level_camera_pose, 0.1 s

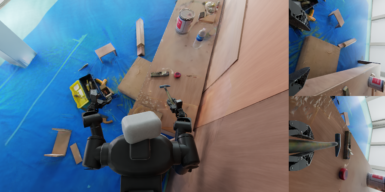R 239 1208 449, -21 53 82, 97 1 24, 29. L -353 1152 468, 23 56 79, 96 -2 -27, 92. Camera 1294, 0 93 37, 100 0 0
R560802362479553582597501524029 L412788367523556579596498473092

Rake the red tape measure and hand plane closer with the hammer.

R558787368480551584597499524000
